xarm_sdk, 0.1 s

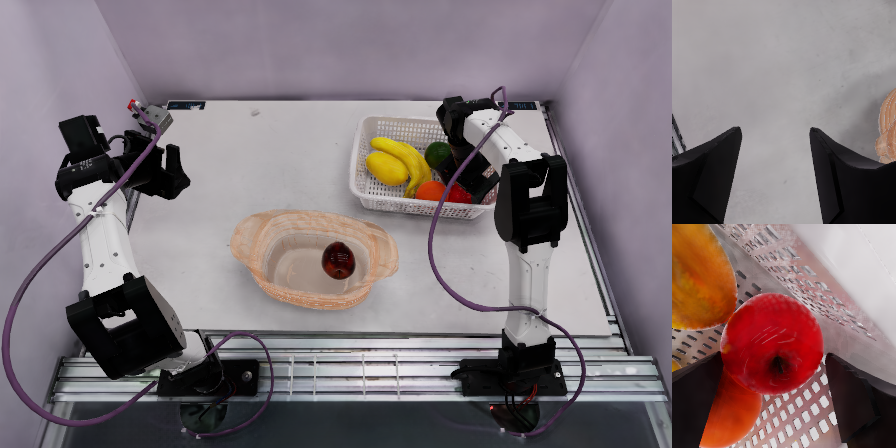R 414 -259 66, 7 -38 -92, -80 -57 18, 83. L 340 369 240, 74 -34 -59, -41 -91 0, 59. Camera -204 30 933, 52 2 -85, 0 -100 -2
right.set_servo_cartesian([413.9, -258.8, 65.5, 169.0, -20.0, -50.5])
right.set_gripper_position(835)
left.set_servo_cartesian([340.3, 369.2, 240.0, 179.7, -54.0, -24.2])
left.set_gripper_position(592)

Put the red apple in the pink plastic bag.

right.set_servo_cartesian([418.3, -260.7, 64.2, 171.7, -21.5, -50.6])
right.set_gripper_position(850)
left.set_servo_cartesian([340.3, 369.2, 240.0, 179.9, -54.1, -24.4])
left.set_gripper_position(596)
